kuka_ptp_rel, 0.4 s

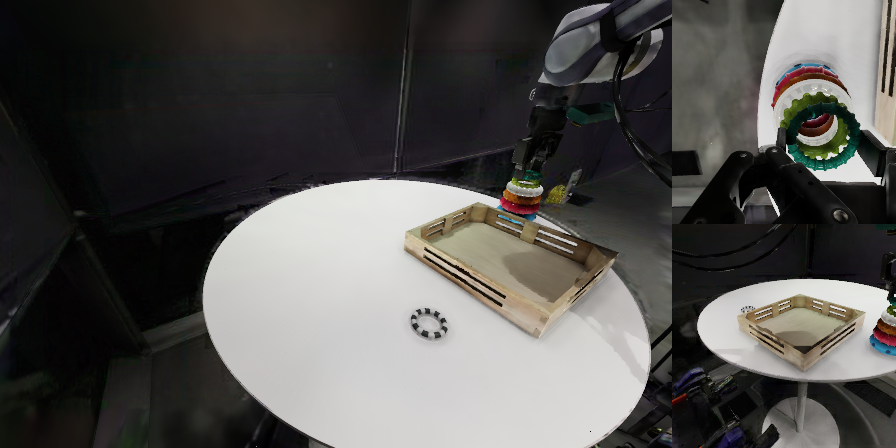R joints -19 23 0 -100 -2 125 -14, 623 -221 132, 1 0 -100, 6 100 0, 64. Camera 283 553 379, 77 -41 -49, -49 -87 -4

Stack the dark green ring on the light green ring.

PTP_REL {A1 -0.12, A2 0.03, A3 -0.08, A4 -1.38, A5 0.40, A6 2.06, A7 -0.05}
GRIP(23.6)
